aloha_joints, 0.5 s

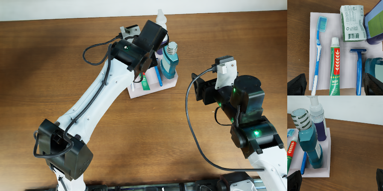R joints 10 54 44 -17 -4 -1, 329 -179 257, 87 22 -44, 24 -97 -1, 83. L joints -36 111 107 -61 -19 -46, 414 28 219, 53 3 -85, 24 -96 12, 62. Camera 22 29 899, 36 -2 -93, -5 -100 0
[-0.627, 1.929, 1.873, -1.056, -0.337, -0.795, 0.61, 0.178, 0.939, 0.762, -0.293, -0.064, -0.016, 0.82]

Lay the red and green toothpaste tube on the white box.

[-0.631, 1.924, 1.931, -1.106, -0.332, -0.792, 0.69, 0.173, 0.939, 0.760, -0.293, -0.060, -0.021, 0.83]
